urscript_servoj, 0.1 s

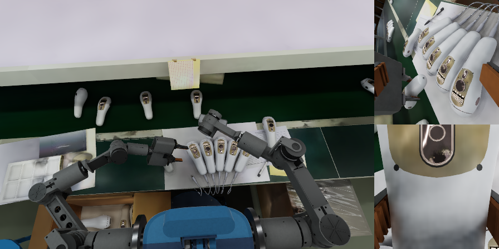R joints -2 104 -39 -107 -81 -107, 530 -126 87, 28 -5 -96, -32 -95 -4, 51. L joints -2 48 -105 -131 38 107, 344 36 202, 1 -88 -47, -49 41 -77, 68. Camera 22 14 1124, 46 -1 -89, -6 -100 -2
servoj([-0.0430, 1.8107, -0.6739, -1.8667, -1.4163, -1.8717]) # right
rq_move(64) # right
servoj([-0.0317, 0.8299, -1.8407, -2.2822, 0.6705, 1.8640]) # left
rq_move(0) # left

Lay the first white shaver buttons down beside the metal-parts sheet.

servoj([-0.0274, 1.7987, -0.7042, -1.8616, -1.4297, -1.8543]) # right
rq_move(220) # right
servoj([-0.0385, 0.8372, -1.8252, -2.2942, 0.6806, 1.8737]) # left
